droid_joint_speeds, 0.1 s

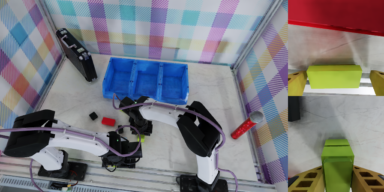R joints 56 112 77 -57 1 56, 198 -18 37, -1 -3 -100, -1 -100 3, 31. L joints -78 92 46 -43 -1 -82, 54 64 15, 1 -1 -100, 8 -100 1, 88. Camera -128 -44 833, 57 4 -82, 10 -99 2

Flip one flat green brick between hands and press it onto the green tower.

[0.00, -0.02, 0.00, -0.01, 0.00, 0.00, 0.74, 0.00, 0.02, 0.00, 0.02, -0.01, -0.01, 0.06]
